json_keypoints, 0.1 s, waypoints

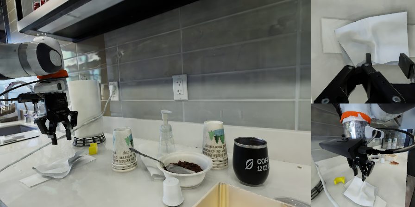R 369 -323 108, -2 -3 -100, 26 -97 2, 49. Camera -311 -142 275, 72 -69 -9, -70 -72 -6
{"arm": {"points": [371.8, -319.6, 227.9, 360.6, -290.0, 107.2, 378.2, -356.6, 108.9]}}

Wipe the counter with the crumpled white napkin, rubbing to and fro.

{"arm": {"points": [408.0, -348.2, 178.0, 405.5, -335.9, 58.1, 411.8, -359.1, 58.0]}}
